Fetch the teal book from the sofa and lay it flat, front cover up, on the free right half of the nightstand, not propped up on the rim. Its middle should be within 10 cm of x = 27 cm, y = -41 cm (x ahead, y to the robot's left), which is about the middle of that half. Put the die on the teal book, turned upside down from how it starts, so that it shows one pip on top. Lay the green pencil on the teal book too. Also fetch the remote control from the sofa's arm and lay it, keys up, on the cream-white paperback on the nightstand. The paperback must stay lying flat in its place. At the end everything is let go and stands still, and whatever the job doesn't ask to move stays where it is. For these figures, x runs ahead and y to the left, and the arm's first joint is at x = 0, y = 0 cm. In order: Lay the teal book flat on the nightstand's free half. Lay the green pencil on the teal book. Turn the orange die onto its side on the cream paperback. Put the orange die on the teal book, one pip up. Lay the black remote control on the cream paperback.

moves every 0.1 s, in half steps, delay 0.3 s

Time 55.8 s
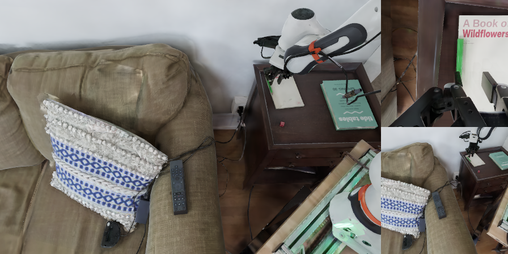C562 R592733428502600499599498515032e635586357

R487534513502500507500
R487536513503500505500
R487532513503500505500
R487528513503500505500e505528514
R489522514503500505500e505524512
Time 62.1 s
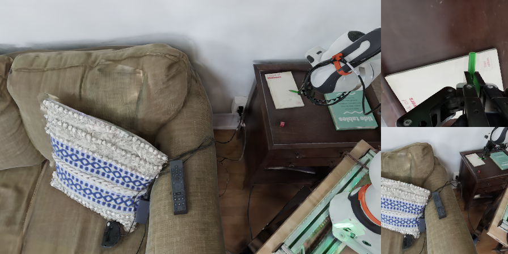C562 R618731414488599512480509403007e639574348

R545474494503560505493
R547474495503560505493
R547474493501560504493
R547474493501560506493
R545474494501560506493
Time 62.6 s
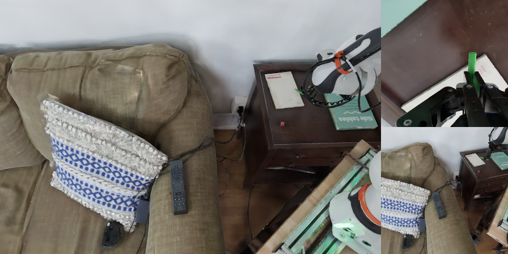C562 R623731411488598514443505418007e639573347

R543474494501562504493
R540474495501560504493
R538472495501560504493
R540472495501560504493
R543472494501560504493
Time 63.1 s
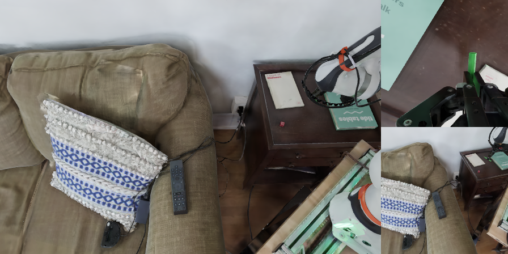C562 R629731408489598514420499440007e640572345

R543474494501560504493
R543474494499560504493
R541474493499560504493
R541474493499560504493
R543474492499560504493
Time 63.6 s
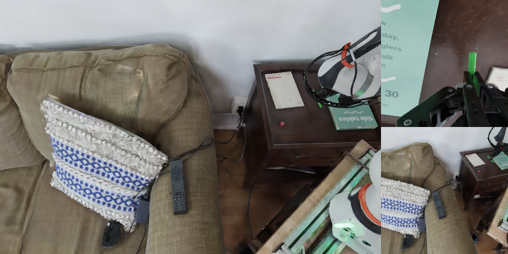C562 R635731405490599514403493476007e641571344

R545474492497560503493
R545476490498560501493
R545476490496560501493
R542476489496560501493
R539474491496560501493
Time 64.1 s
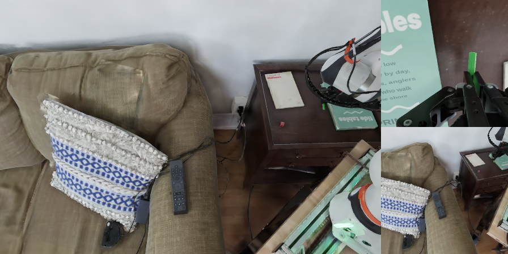C562 R640731403491599514401490509007e641571344

R526474496498542501493
R523474497498538500493
R523474497498538500493
R525474498498538500493
R523474497498538501493
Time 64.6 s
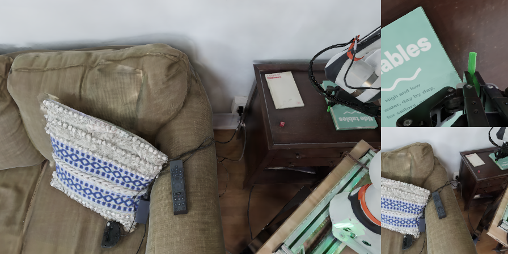C562 R646731400494599513410489542007e639570344

R523474499498538501493
R525474500498538501493
R520474503500530500493
R513474507500520500493
R508476510502512500493
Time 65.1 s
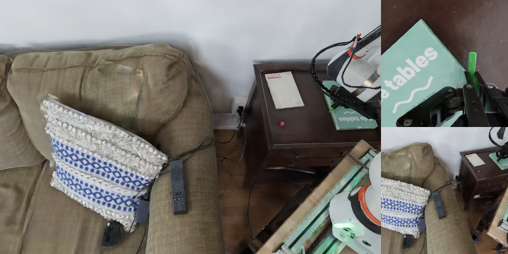C562 R650731398496599511422490561007e638570344

R505476512502508499493
R505476512502506499493
R505476512502506499493
R504478511
R502484507
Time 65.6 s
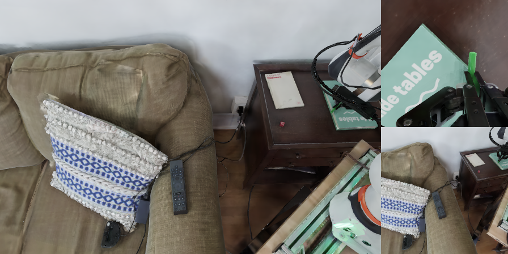C562 R651731397496599510426490567007e636569343

R501490502
hold
R501504494
R501506494
R501504496
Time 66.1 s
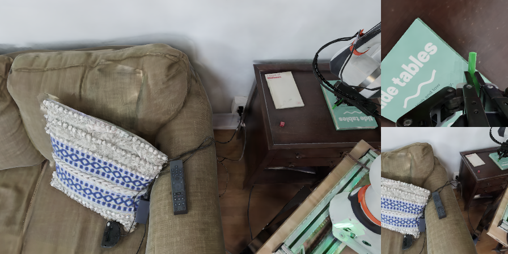C562 R651728400497599512428490568007e634567342

R500504498
hold
R509502496498516501493
R518502492498532501493
R526502488495546503493
R528502488493552502493
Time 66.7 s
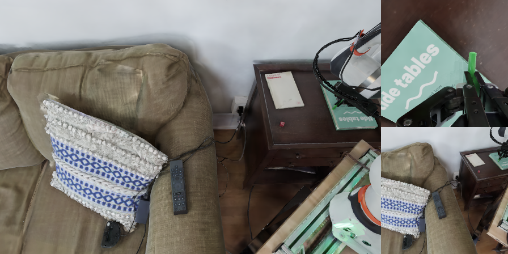C562 R651728398497599511429490569007e634567342

R528502488493554502493
R527500492493554502493
R526500496495554503493
R527500498495556503493
R527500498494556501493
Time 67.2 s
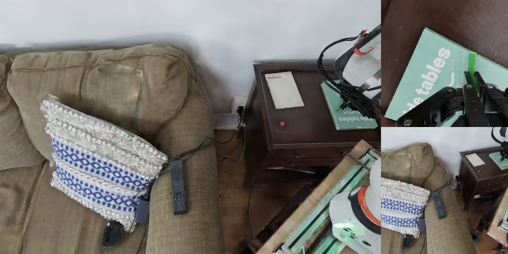C562 R657728394499600508454493589007e631567342

R530502497494556501493
R530504497494556501493
R530506497494556501493
R532512497494554501493
R532518497494550501493
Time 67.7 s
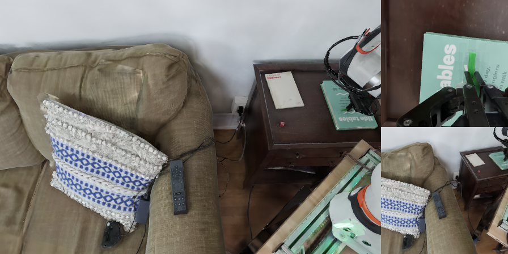C562 R662727392500600504489496599007e628567342

R524522502494538501493
R518528504496524499493
R512530509496512499493
R508532510498506500493
R508534510
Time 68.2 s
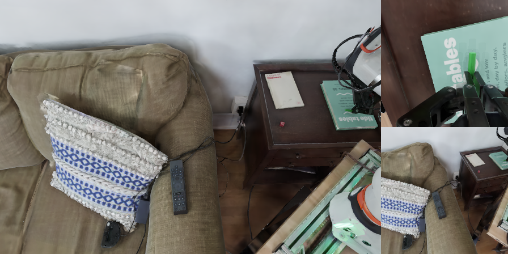C562 R666728390499600501517499598007e626568343

R505536512
R504532511
R505526514
R507520512
R509516513
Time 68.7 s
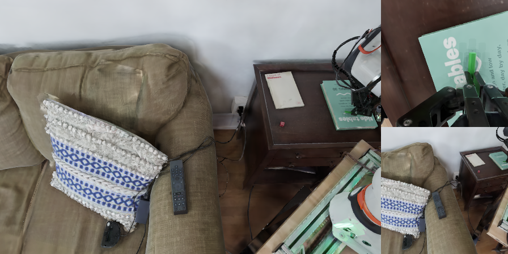C562 R666731389499600499521501598007e626570345

R509514513
R509514513
R510514511
R509510506
R507506504
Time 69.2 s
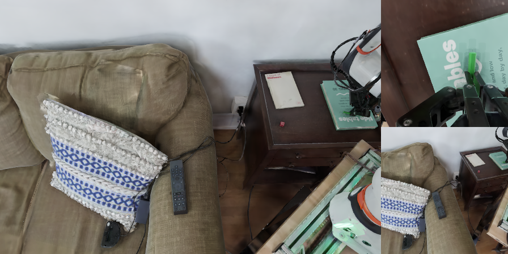C562 R666732390499600499521501598007e626572347

R503502503
hold
hold
R498496500
R499496498
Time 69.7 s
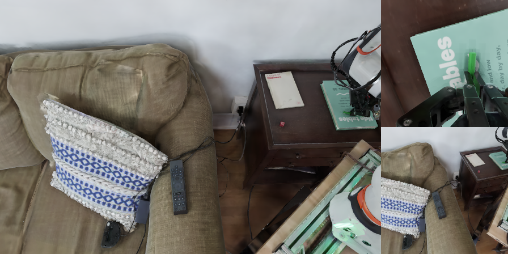C562 R667734391500600500520500598007e627573348

R499496498
R499496498
R499496498
R499496498
R499496498
R499496498500500500533
R499496498500500500533
R499496498500500500532
R499496498500500500523
R495478497500500500514
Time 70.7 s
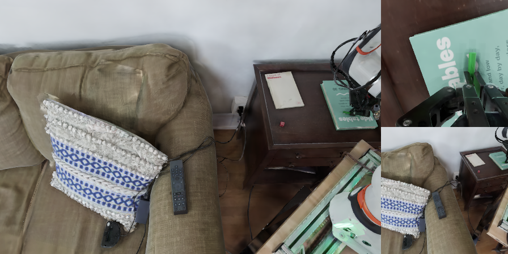C562 R667734391500600500520500598017e627573348

R491460496500500500505
R461458491501502506500
R430462483501504513500
R419472479500504516500
R407482476502506519500
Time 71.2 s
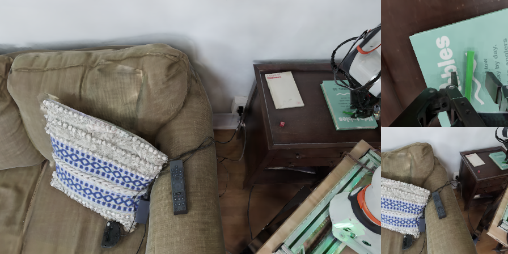C562 R667731392500600501520499598041e626571346

R401488474503506521500
R407490478503506521500
R409490478503504521500
R410490481503504521500
R418490482503504521500
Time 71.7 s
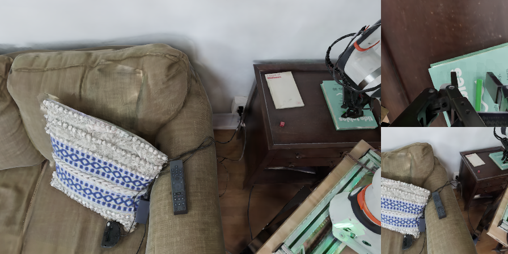C562 R651728388491600503522499597041e624566341

R414490482505504522500
R410490483505504524500
R415490484505502522500
R411490485505502524500
R407488484505502524500
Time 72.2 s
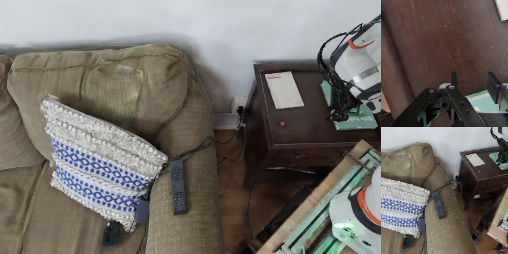C562 R635728385482598506525499597041e624564338

R413488485503504523500
R417488486503504521500
R424490490503504521500
R432490492504502519500
R442492494504502517500
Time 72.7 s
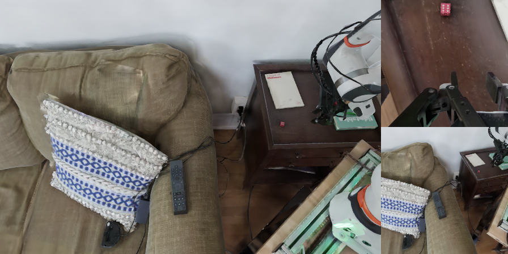C562 R620727381472596508527499596041e623562336

R451492497503502515500
R459492499503502515500
R465492500503502515500
R467492500503502513500
R469492499501502513500e498496493
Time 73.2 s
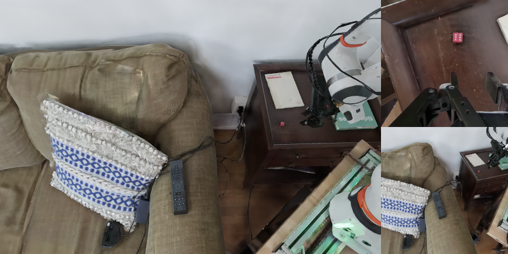C562 R610726379466594510527500596041e621562335

R469492499501502513500
R469492501502502511500
R473492500502502509500
R479494501502500509500
R483494502500500508500
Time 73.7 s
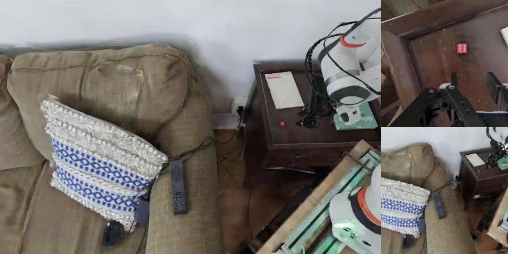C562 R607726379463592511528500596041e621562335

R485494503501500506500
R487494503501500506500
R487494503501500506500
R489494504
R496496501
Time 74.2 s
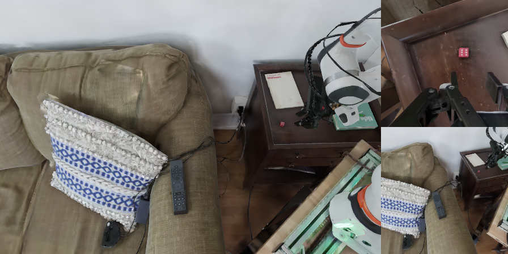C562 R605726379462592512528500596041e621561335

hold
hold
hold
hold
hold
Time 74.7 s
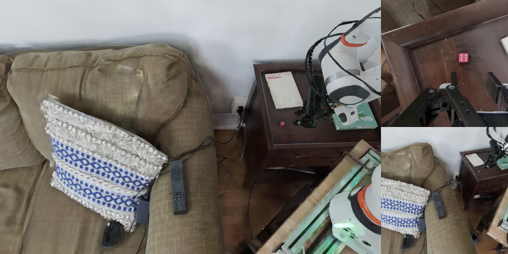C562 R604725379459591512528500596041e621561335

hold
R493508502501502506500
R486516505503502513500
R476532507509504525500
R473548510511504531500
R483550510508504527500
R490556514507504524500
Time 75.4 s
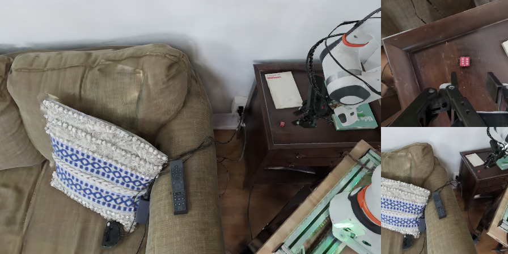C562 R601725379454588513529500596041e621562336

R491556520507504522500
R489554522507504520500
R491552519506502516500
R496544518505502512500
R496542516504502509500
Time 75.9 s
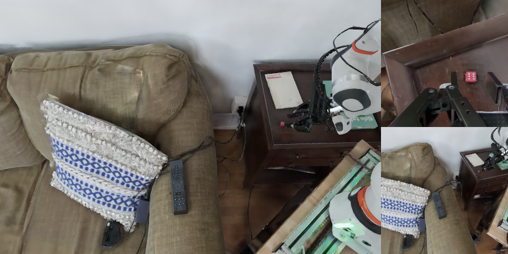C562 R596730379440578518530501595041e625567342

R496538516504504509500
R497538514504504509500
R499540514504504509500
R501538513504502509500
R504534511503502505500
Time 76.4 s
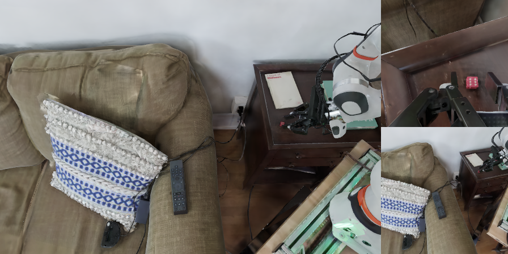C562 R594734380435574520530501595041e627572347

R505530512
R506524510
R504522509
R504520509
R502520507
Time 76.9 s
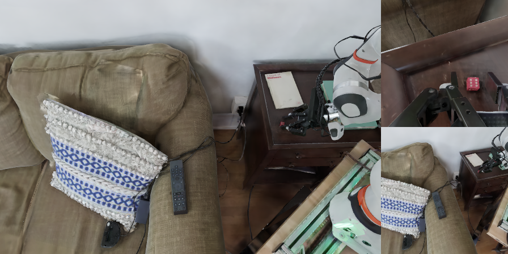C562 R594736380433572520530501596041e628575349

R501516504
R498510501
R496502501
R496496501
R498494500
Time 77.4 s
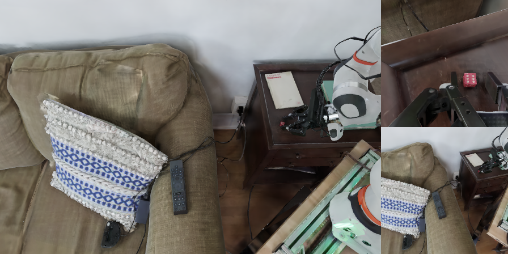C562 R595738381433571521530500595041e629577351

R500494500
R502494499
R502494499
R502494499
R502494499
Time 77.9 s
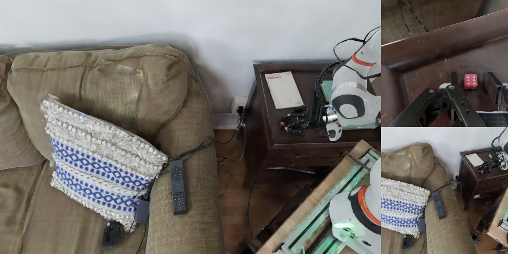C562 R594739382433571521530500595041e630578352

R502494499
R502494499
R503496497
R501498496
R501498494
R501500496
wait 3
